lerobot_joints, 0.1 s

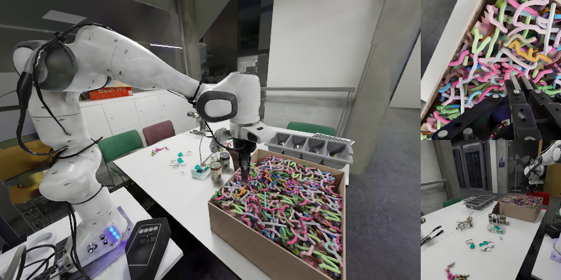R joints -26 7 -23 -114 3 121 8, 389 -439 294, 1 -4 -100, 85 53 -1, 5. Camera 6 -647 641, 66 63 -41, 66 -74 -7
{"j1.pos": -26.2, "j2.pos": 6.6, "j3.pos": -22.9, "j4.pos": -113.6, "j5.pos": 3.0, "j6.pos": 121.3, "j7.pos": 8.1, "grip.pos": 6}

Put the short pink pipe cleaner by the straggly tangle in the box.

{"j1.pos": -33.5, "j2.pos": 24.0, "j3.pos": -23.9, "j4.pos": -93.4, "j5.pos": 11.4, "j6.pos": 114.6, "j7.pos": 1.0, "grip.pos": 0}
